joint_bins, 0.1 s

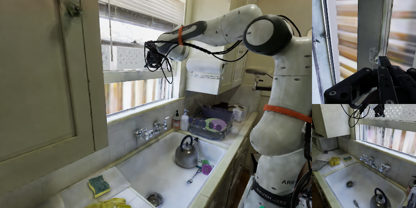R joints -25 4 18 -102 19 161 64, 763 -91 579, 81 3 -58, 58 4 82, 2. Camera 14 626 626, 65 -71 -29, -73 -68 3

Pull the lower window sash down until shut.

128 130 128 131 126 128 130 0
